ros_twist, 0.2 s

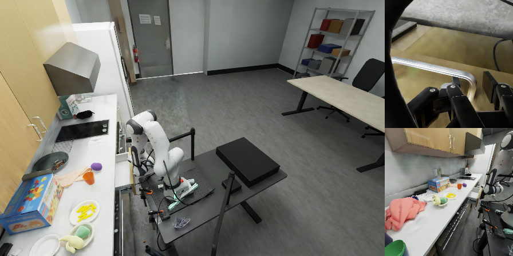R 197 -358 76, 18 -29 -94, 11 96 -27, 33. Camera 318 881 1377, -40 -71 -58, -87 49 0

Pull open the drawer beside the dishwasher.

twist: {linear: {x: -0.008, y: 0.001, z: -0.001}, angular: {x: 0.01, y: 0.00, z: -0.01}}
gripper: {position: 0.034}
